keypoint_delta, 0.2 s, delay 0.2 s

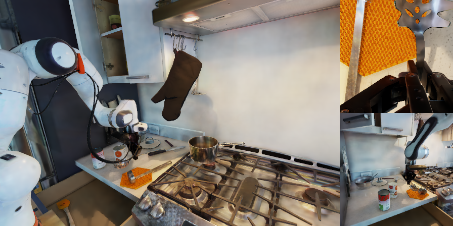R -241 477 877, -1 100 3, -72 -3 69, 10. Camera 563, -2 25 97, 100 8 0

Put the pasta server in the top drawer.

R474418465496499500511501486
